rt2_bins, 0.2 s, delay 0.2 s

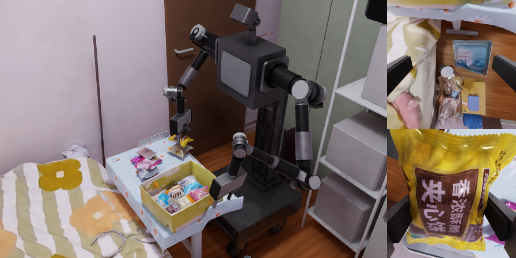R 339 -122 104, 1 1 -100, 89 45 1, 51. L 494 441 188, 9 -19 -98, -99 -9 -7, 76. Camera 1212 1303 1316, -46 -69 -56, -83 56 0

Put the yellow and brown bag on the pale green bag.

0 128 128 127 128 128 128 102 128 128 128 128 128 128 20
